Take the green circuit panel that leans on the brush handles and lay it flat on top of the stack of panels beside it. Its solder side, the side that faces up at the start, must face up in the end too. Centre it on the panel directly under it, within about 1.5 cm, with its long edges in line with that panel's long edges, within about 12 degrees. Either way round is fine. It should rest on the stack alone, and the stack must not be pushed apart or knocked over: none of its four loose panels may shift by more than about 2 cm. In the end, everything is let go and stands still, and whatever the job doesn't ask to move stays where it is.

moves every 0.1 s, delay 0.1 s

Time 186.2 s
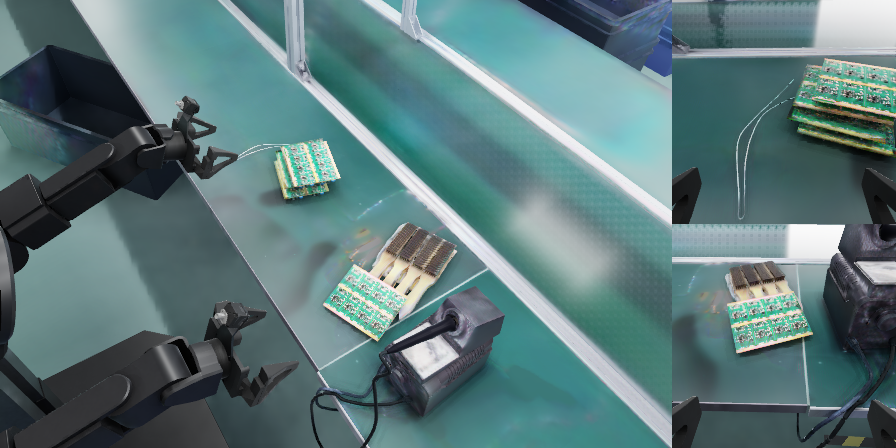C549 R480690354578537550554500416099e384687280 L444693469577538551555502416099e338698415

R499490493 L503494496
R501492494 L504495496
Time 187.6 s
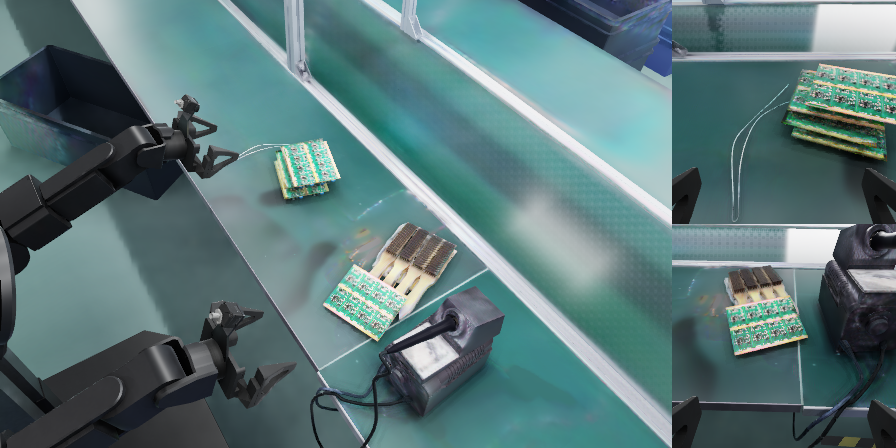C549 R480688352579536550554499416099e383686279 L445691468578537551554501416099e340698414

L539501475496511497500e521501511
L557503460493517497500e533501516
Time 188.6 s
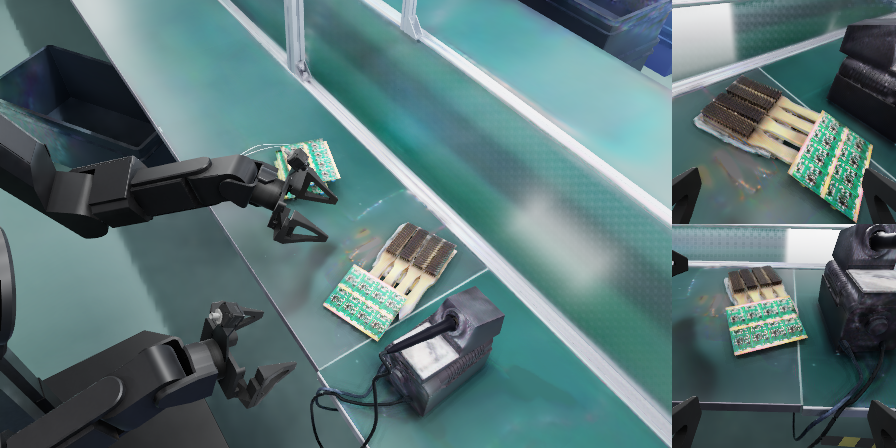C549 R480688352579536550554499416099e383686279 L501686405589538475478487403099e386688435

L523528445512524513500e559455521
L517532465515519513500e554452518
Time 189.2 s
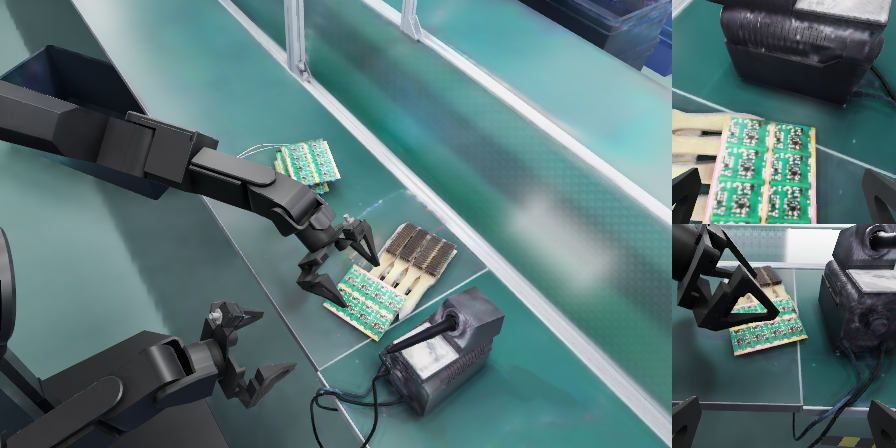C549 R480688352579536550554499416099e383686279 L513698382563565456442501418099e417661445

L509518524513502507500e521467503
L508513522510501505500e515476501
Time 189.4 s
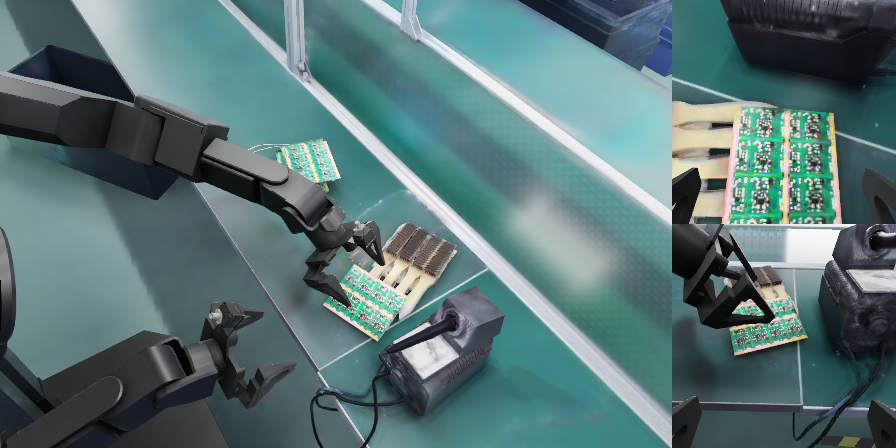C549 R480688352579536550554499416099e383686279 L515701386558572461439506421099e422653446

L505508515505500504500e508486500
L501506508502499503500e503495500
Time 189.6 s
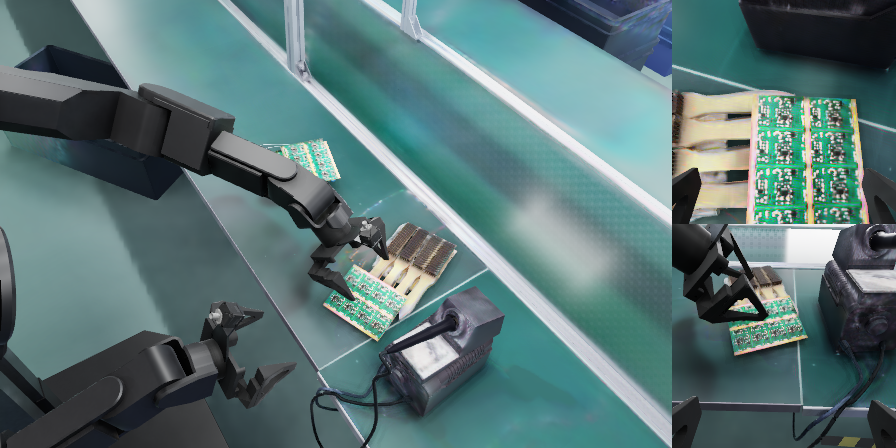C549 R480688352579536550554499416099e383686279 L516702389556575465438510422099e425649446

L500504503
L499503501
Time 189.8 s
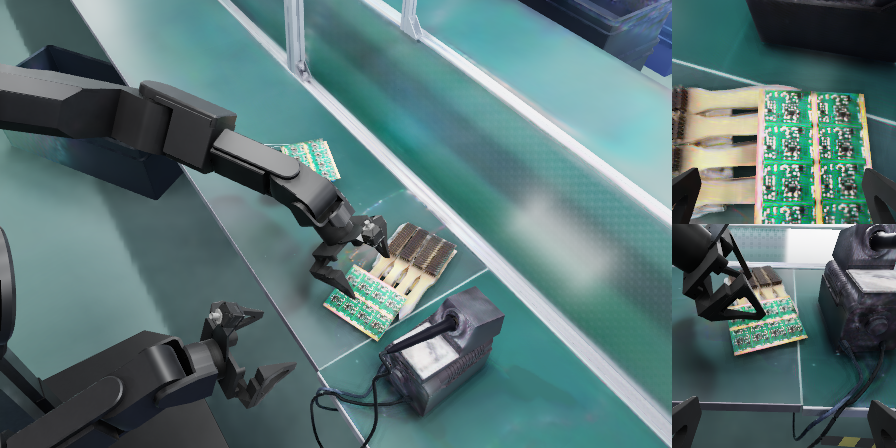C549 R480688352579536550554499416099e383686279 L516703390555576466438510422099e425648446

L500503501
L500503502
L500502502
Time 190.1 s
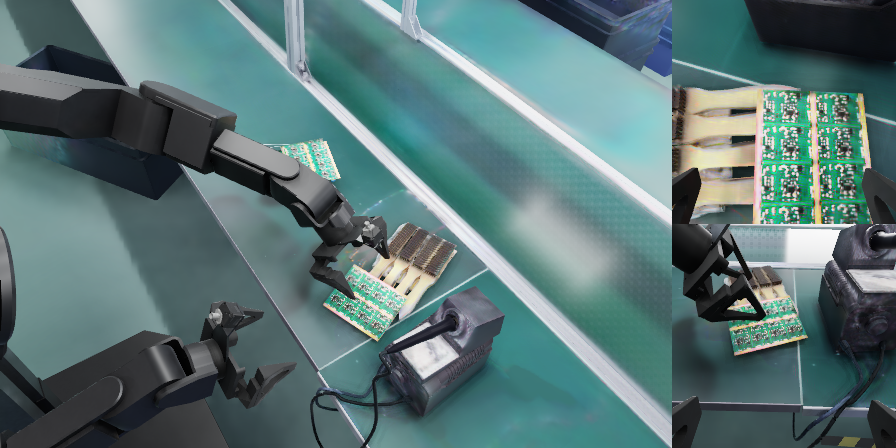C549 R480688352579536550554499416099e383686279 L516703390555576466438510422099e425648446

L499502502
hold
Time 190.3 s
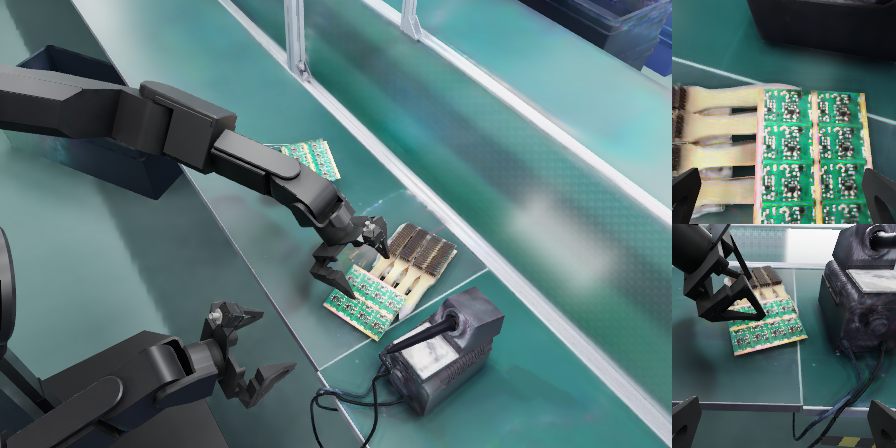C549 R480688352579536550554499416099e383686279 L517703390555577466439510422099e425648446

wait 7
L498503499499500499500
L496504497
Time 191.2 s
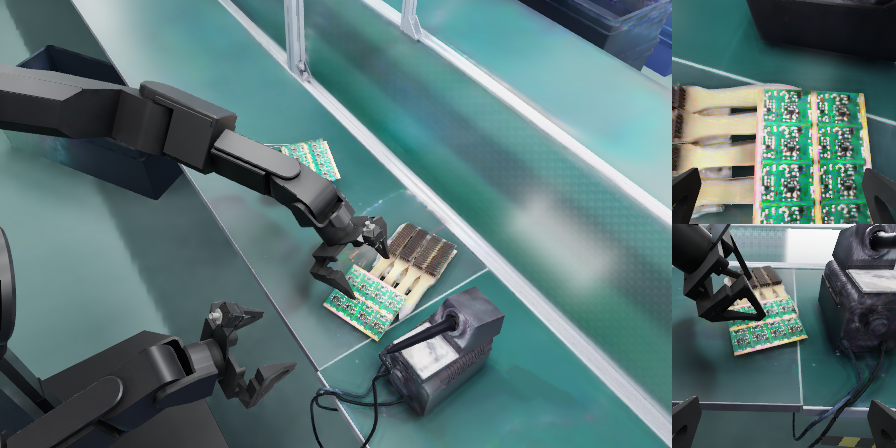C549 R480688352579536550554499416099e383686279 L517703390555576466439509422099e425648446

L494505495
L495507494
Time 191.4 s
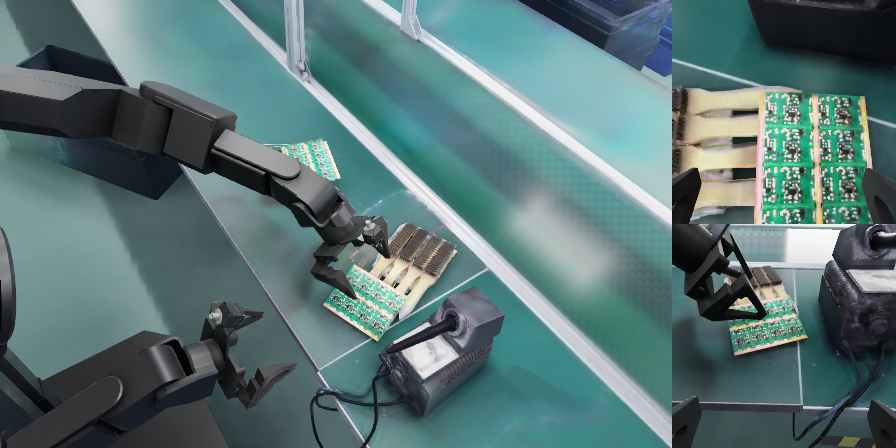C549 R480688352579536550554499416099e383686279 L517703390556576466439510421099e425648446

L495509493
L496512492
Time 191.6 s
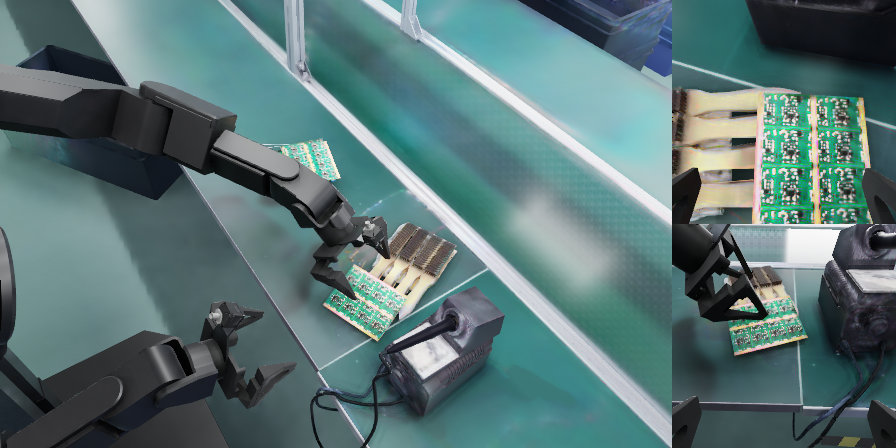C549 R480688352579536550554499416099e383686279 L517703390556575466439509421099e425648446

L496512492
L497513494
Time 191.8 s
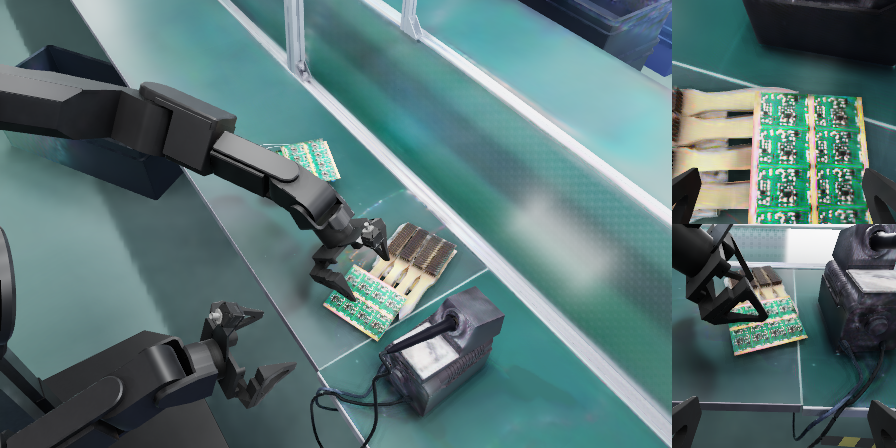C549 R480688352579536550554499416099e383686279 L517704390556575466439509421099e425649445

L497512491
L497512489
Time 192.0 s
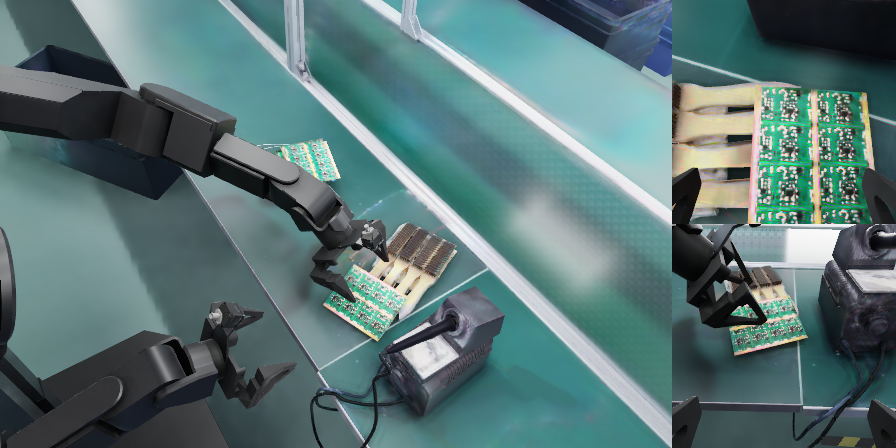C549 R480688352579536550554499416099e383686279 L517705390556576466439509421099e425649445

L497511488
L496512489
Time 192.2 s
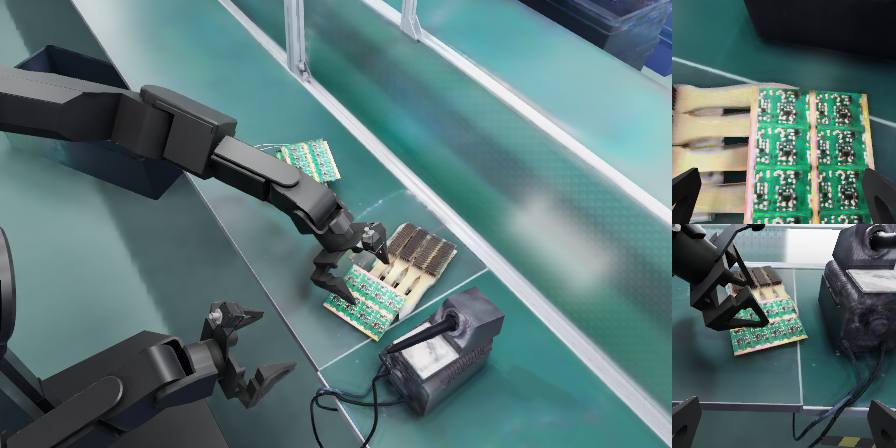C549 R480688352579536550554499416099e383686279 L517706389556575466439509421099e425649444

L497511489
L497511489
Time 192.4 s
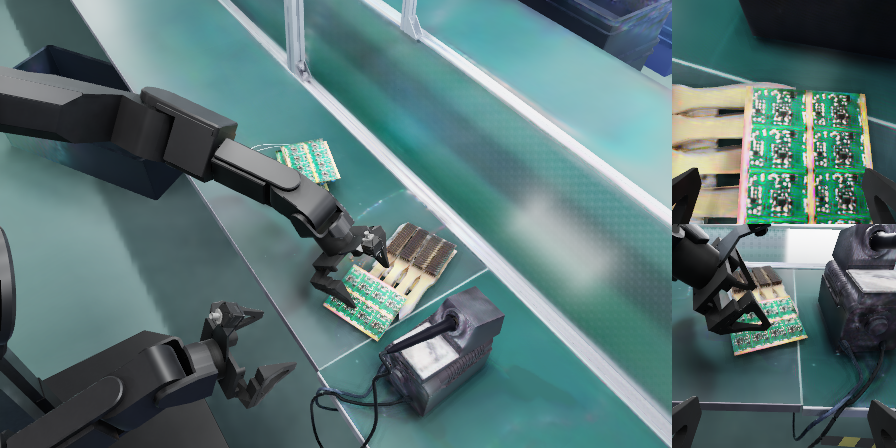C549 R480688352579536550554499416099e383686279 L517708388556576466439509421099e426650443

L496511488
L496512488
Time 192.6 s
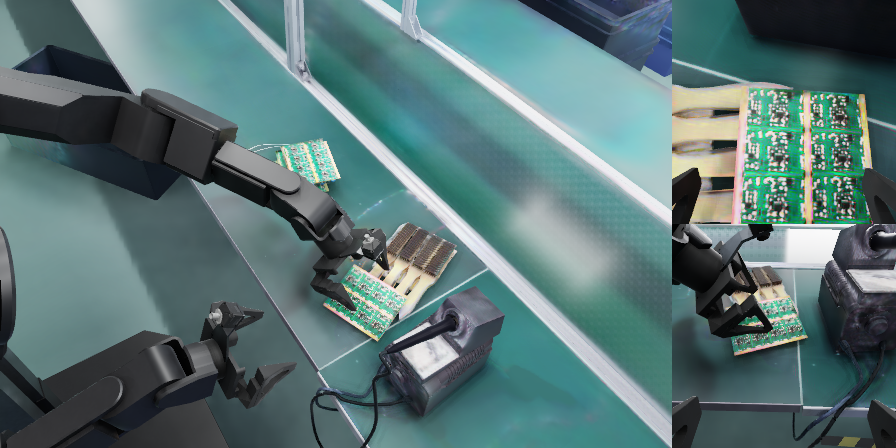C549 R480688352579536550554499416099e383686279 L517709387556576466439509421099e426650442

L495511488
L495511489
